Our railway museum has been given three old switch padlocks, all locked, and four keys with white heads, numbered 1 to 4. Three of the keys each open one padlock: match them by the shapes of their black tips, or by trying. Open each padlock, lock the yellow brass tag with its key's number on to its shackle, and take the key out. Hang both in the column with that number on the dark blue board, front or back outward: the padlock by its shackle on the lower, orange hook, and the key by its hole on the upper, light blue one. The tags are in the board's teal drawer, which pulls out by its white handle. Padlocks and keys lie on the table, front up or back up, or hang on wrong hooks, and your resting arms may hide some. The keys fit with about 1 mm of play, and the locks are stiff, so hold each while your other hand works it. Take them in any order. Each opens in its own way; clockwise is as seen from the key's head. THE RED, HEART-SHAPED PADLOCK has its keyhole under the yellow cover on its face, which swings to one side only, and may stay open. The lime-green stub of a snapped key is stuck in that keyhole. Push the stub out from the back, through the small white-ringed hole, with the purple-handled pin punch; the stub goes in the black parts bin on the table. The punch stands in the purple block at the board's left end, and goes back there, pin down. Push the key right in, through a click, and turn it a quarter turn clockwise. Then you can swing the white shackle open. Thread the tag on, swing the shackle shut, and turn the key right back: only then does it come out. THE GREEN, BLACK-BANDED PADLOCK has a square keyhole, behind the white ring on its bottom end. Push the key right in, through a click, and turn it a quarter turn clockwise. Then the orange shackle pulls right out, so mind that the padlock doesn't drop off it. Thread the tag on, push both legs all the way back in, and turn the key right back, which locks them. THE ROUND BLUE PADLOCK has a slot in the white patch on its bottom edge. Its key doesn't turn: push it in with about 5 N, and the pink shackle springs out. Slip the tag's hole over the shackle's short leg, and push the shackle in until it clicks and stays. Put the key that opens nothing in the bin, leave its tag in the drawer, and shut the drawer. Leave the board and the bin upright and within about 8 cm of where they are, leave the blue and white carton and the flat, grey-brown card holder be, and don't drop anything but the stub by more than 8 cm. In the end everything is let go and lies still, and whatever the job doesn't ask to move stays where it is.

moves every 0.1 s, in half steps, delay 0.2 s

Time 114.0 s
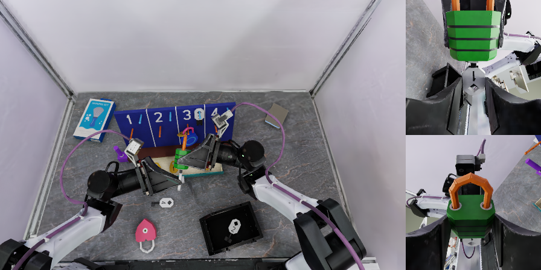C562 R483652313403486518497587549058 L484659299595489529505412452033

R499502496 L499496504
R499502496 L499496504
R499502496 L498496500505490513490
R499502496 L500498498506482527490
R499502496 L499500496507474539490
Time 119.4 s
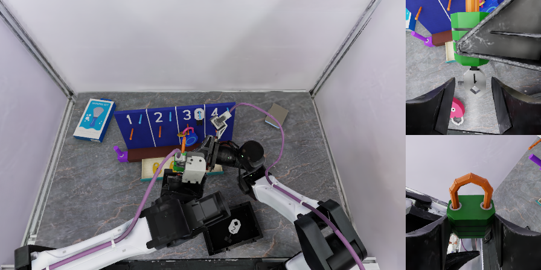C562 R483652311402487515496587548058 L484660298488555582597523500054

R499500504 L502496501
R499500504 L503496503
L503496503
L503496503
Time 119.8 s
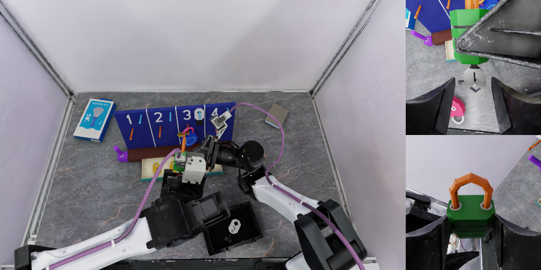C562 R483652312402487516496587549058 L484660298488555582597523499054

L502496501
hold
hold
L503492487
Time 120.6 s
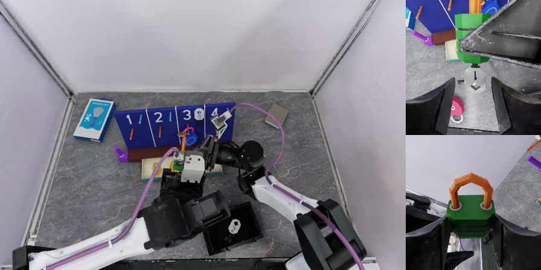C562 R483652312402487516497587549058 L484656297489555582598519500054

R501500512531510499490 L478532439473488500512
R503518522554522492490 L479546419451482485509
R504534528571532486490 L492544395433480468500
R511548520583542479490 L509516387422478446500
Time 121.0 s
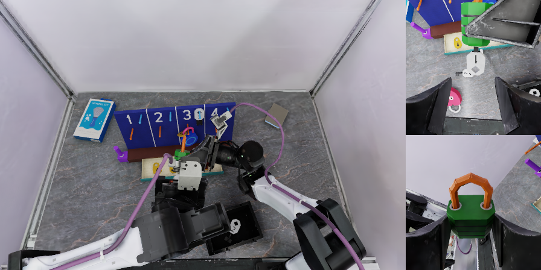C562 R483653314403486520501580560058 L483656288489565575599513503066

R514554507591546475490 L519488387416476429500
R519540492598548471490 L521464403414474419500
R523510484608550471490 L522450419413472415500
R528482479615552471490 L529446438413474417500
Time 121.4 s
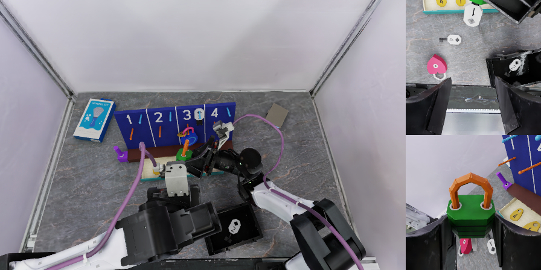C562 R484665315406491532521557579058 L485654276505585552598486513066

R531468476616554469490 L539446448413478417500
R537464475617556465490 L548446468417478417500
R543460474616560461490 L550444484419478414500
R532462452603546464490 L540460511430476426500
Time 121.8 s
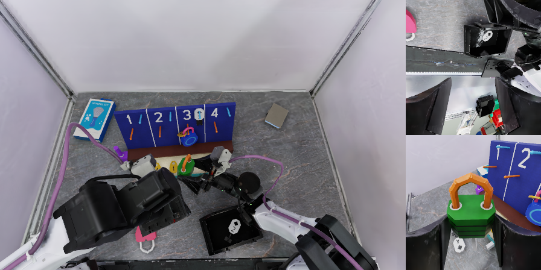C562 R486667308412488546547501588058 L485644273538590520579457545066

R519466432585534468490 L532472534438476436500
R506452421562514484490 L524494542455480457500
R498438422543500500490 L515512540466484475500
R504444454528498506490 L517516521478494485500
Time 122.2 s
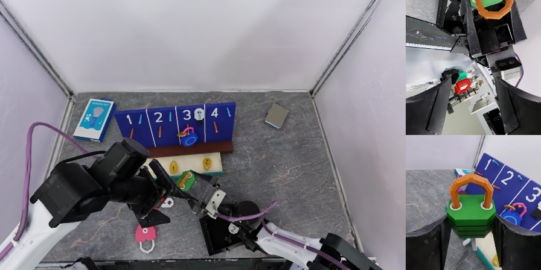C562 R485665296414483549551462577058 L485641280558581508556453569066

R509462477516500507490 L520516508484500491500
R513482493509502504490 L521516501486504493500
R511490493505502503490 L520514499488504494500
R511490493505500503490 L520514499488506494500
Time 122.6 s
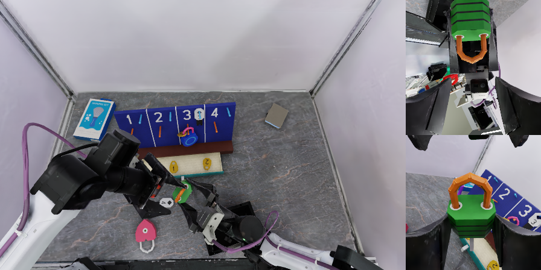C562 R485660293414478547552457574058 L484641282560579507552454572066

R508490492505500503490 L520514499488506494500
R506490492505498505490 L517514502491504496500
R503488493503498505490 L510510500495502497500
R501490496 L504502499
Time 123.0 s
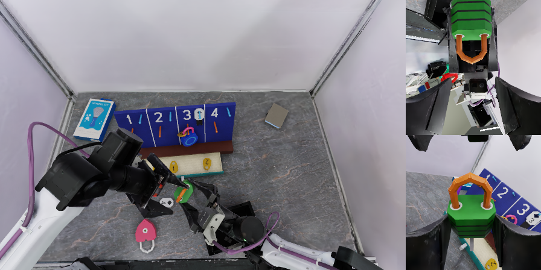C562 R486660292415478547552456573058 L486643282561579502553457573066

R499494496
R500498498 L498496499
L498496499
L497496497
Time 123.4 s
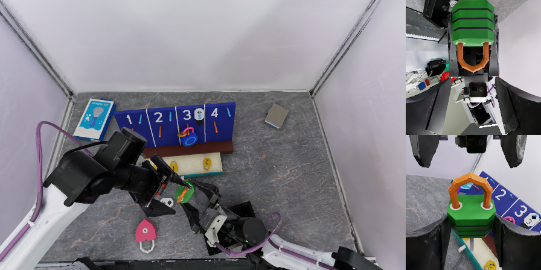C562 R486659292415476547553456573058 L487643282562578501553457573066

L498496499
L498496499
L498496499
L498496499
L498498499
L499508506
L501520512502502500500
L501522514
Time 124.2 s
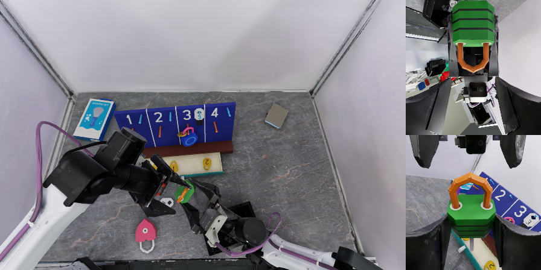C562 R487659292415475547553456573058 L487643282563578502552457573066

L503526514
L506522515
L506524515504504499500
L505520513506506499500
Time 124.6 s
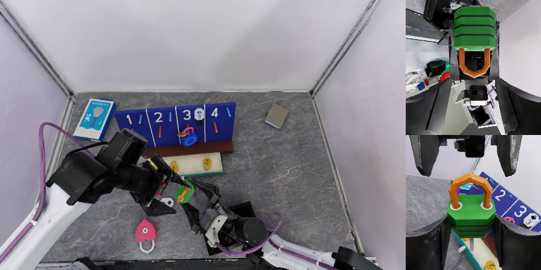C562 R487659292415475547553456573058 L487646283562578502552457574066

L505520513506506499500
L505520513504506499500
L505524513504506499500
L505522513504506499500
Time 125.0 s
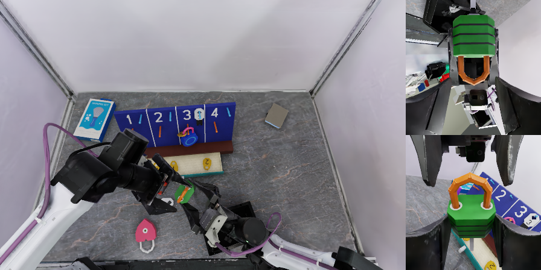C562 R486659292415475547553456573058 L487648284563578502552456573066

L505520511
L506514509
L506512507
L503512505
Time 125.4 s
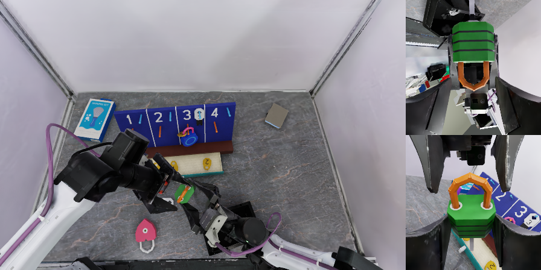C562 R486659292415475547553456573058 L488649285563578503552455572066

L503512503
L503514503
L503512503
L503510503
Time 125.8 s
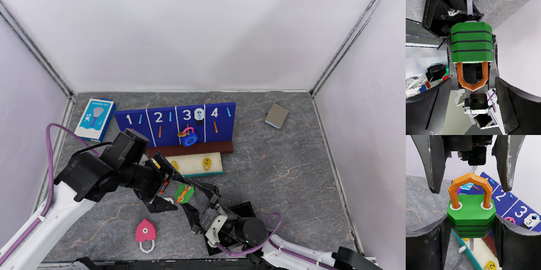C562 R486659292415475547553456573058 L488650285563578503553454571066

L503506503
L502504501
hold
L500500500500498500460
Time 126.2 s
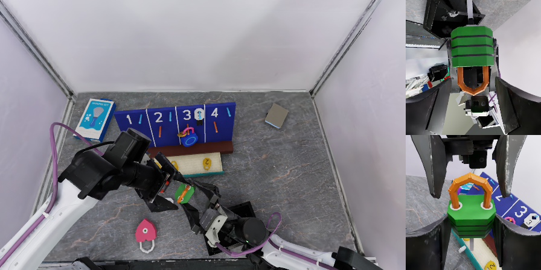C562 R486659292415475547553456573058 L488651286563578502554454571066

L500500500500498500460
L500498498498498500460
L500498500500498500460
L500498500500498500460
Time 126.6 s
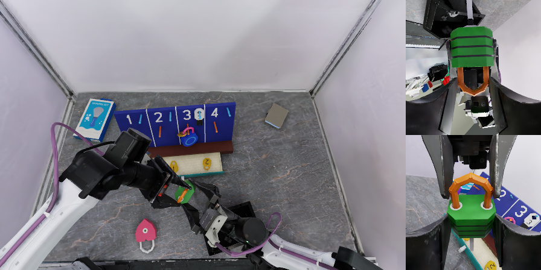C562 R486659292415475547553456573058 L488651286563578502554454571046

L500498500500498500460
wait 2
L499488496
L500480492502498501490
L501470487
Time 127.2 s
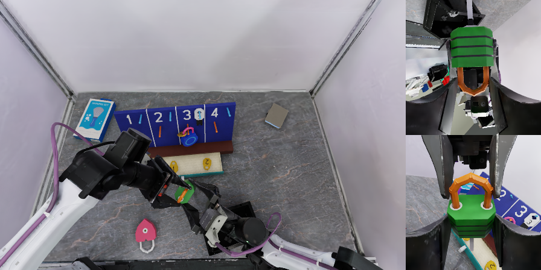C562 R486659292415475547553456573058 L488651286563578502554455571046

L501462485507498503490
L498454482504500501490
R500506500 L495452479
R499512502497502495490 L495458481
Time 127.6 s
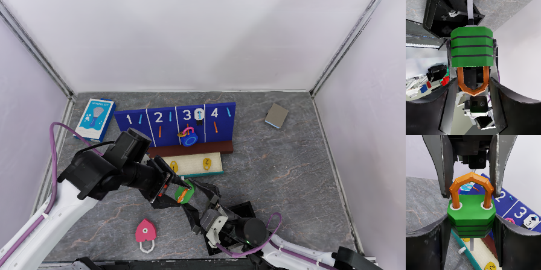C562 R486657291415473546553456573058 L488649286562579503554455571046

R499520504496502493490 L494466485
R497524507496504491490 L495470489
R497524507494504491490 L495472489
R499524506496504491490 L495472489
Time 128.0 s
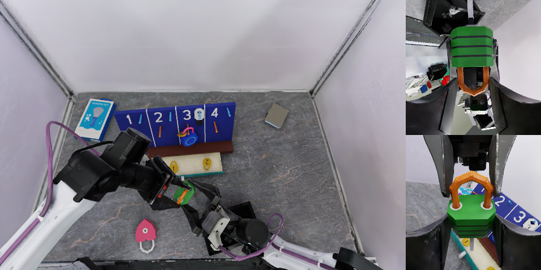C562 R486656290415471544553457573058 L488647284561579503554456572046

R500522508496504491490 L497470488
R502522508496504493490 L498472490
R500508502 L501480494505502495490
R500496498 L503488497505502495490
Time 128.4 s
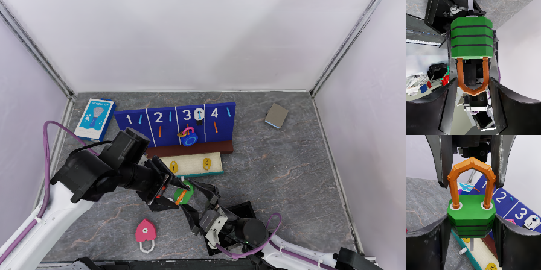C562 R486660292415478548553457573058 L487645283561579503554456572046

R501484494505496505490 L506494501
R503468493509496510490 L507502503
R503464493509496512490 L507508503
R503464493509496512490 L505510503
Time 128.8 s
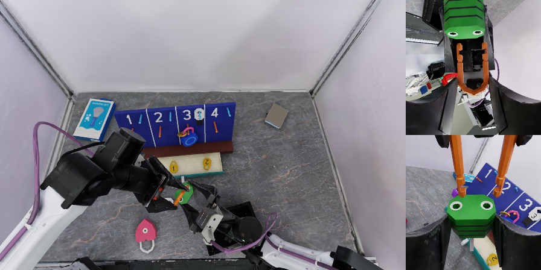C562 R486664292414482548551456574058 L487643283563578505553453570046

R503464495507498513490 L503510503
R503470497507500511490 L500512502
R504478499504500507490 L500512502
R502486500 L500512502
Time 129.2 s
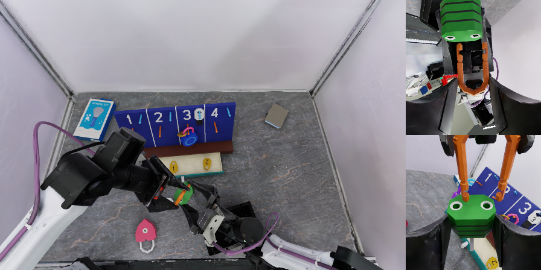C562 R486661292414478547552456574058 L488642283563577505553452570046

R502494500 L500512502
L499512502
L499512502
L499510502
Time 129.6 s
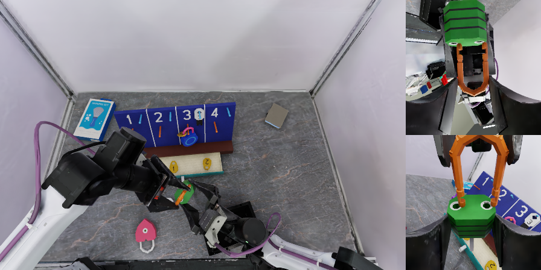C562 R486659292415476547552456573058 L488642283564577504553452570046

L499510502
R498496500 L497508503
R498494500 L496506501
R498492500 L496504501
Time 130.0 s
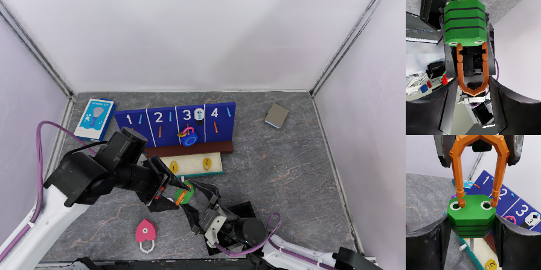C562 R486660292415477547552456573058 L488643283563577503553453571046

R500492500 L498504500
R500492500 L496502501
R498492500 L492490494
R500492500 L489478488496498501490
R500492500 L489464478
R498492500 L487448472
R494532499491498488490 L490452476
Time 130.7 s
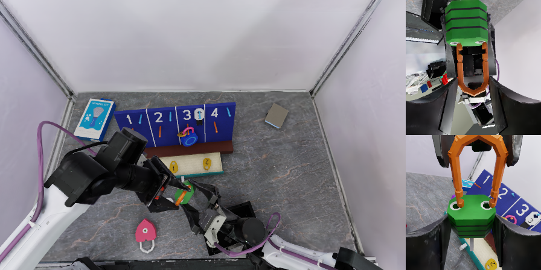C562 R487659292415477547552456573058 L487643282563578502554455571046

R490576500477496472490 L493462479
R500608508461498458490 L494478483500502500490
R512628516451500448490 L493482485
R535612529447506447490 L491478486
